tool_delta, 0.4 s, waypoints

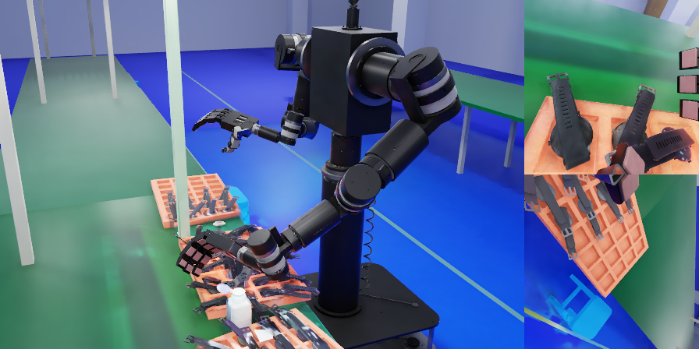R -177 676 2221, -86 38 -33, -36 0 93, 117, tips -37 84 167, 68 210 227, 65 238 202, 65 257 170. L -156 890 1458, 0 86 50, 98 10 -18, 91, tips -28 -95 162, 7 -189 193, 0 -215 170, -1 -232 139. Camera 945, 0 34 94, 100 0 0

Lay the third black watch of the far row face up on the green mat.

Rt500500500i500500500m500500500r500500500 L503496502500500500499t499500499i500500500m500500500
